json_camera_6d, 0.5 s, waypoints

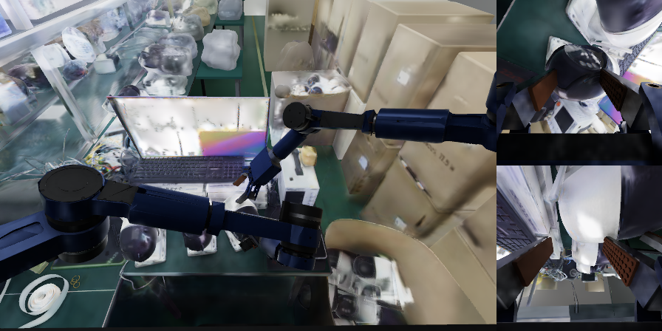R -36 89 777, -61 62 49, 16 70 -70, 65. L -2 192 721, -26 10 96, -59 -80 -8, 57. Base. Camera 803, 0 -71 -70
{"right": {"position": [-0.036, 0.089, 0.777], "rotation": [0.776, 0.350, 0.526, 0.155, 0.701, -0.696], "gripper": 0.065}, "left": {"position": [-0.002, 0.192, 0.721], "rotation": [-0.760, 0.593, -0.265, -0.595, -0.800, -0.082], "gripper": 0.057}, "base": [0.000, 0.000, 0.000]}

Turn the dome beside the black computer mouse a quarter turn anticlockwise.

{"right": {"position": [-0.036, 0.089, 0.777], "rotation": [0.776, 0.350, 0.525, 0.155, 0.701, -0.696], "gripper": 0.064}, "left": {"position": [-0.008, 0.196, 0.720], "rotation": [-0.668, 0.700, -0.253, -0.709, -0.702, -0.070], "gripper": 0.055}, "base": [0.000, 0.000, 0.000]}
